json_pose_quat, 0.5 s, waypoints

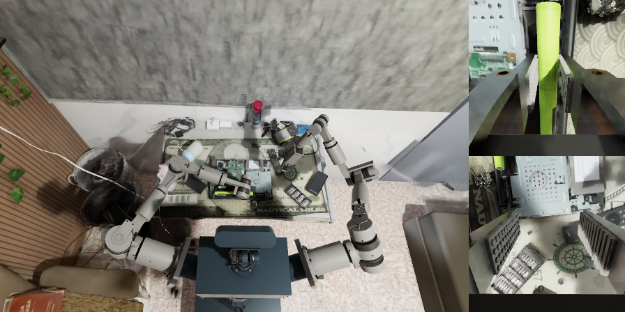R 468 -192 189, 1 30 -95, 100 -9 -2, 54. L 372 -20 46, 20 0 -98, -98 0 -20, 18. Camera -162 29 1341, 51 0 -86, 2 -100 1
{"right": {"position": [0.468, -0.192, 0.189], "rotation": [0.110, -0.730, -0.666, -0.106], "gripper": 0.054}, "left": {"position": [0.372, -0.020, 0.046], "rotation": [0.071, -0.705, 0.702, -0.069], "gripper": 0.018}}

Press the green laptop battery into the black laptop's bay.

{"right": {"rotation": [0.109, -0.730, -0.667, -0.106], "gripper": 0.055}, "left": {"position": [0.373, -0.018, 0.037], "rotation": [0.071, -0.704, 0.703, -0.067], "gripper": 0.000}}
